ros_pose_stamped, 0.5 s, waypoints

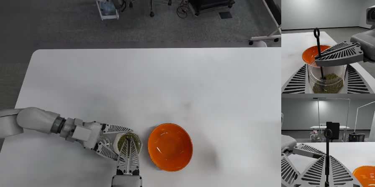R 365 13 154, 62 75 -22, 77 -64 -2, 7. L 345 11 133, 54 -76 -37, -82 -58 0, 104. Camera 396 -17 705, 21 27 -94, 78 -63 0
right_pose: {position: {x: 0.3645, y: 0.0130, z: 0.1540}, orientation: {x: -0.710, y: -0.326, z: -0.563, w: 0.270}}
right_gripper: {position: 0.0066}
left_pose: {position: {x: 0.3447, y: 0.0114, z: 0.1325}, orientation: {x: 0.735, y: -0.382, z: 0.499, w: 0.256}}
left_gripper: {position: 0.1040}

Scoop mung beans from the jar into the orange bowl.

right_pose: {position: {x: 0.3645, y: 0.0155, z: 0.1479}, orientation: {x: -0.772, y: -0.324, z: -0.475, w: 0.271}}
right_gripper: {position: 0.0011}
left_pose: {position: {x: 0.3447, y: 0.0117, z: 0.1325}, orientation: {x: 0.734, y: -0.381, z: 0.500, w: 0.256}}
left_gripper: {position: 0.0996}
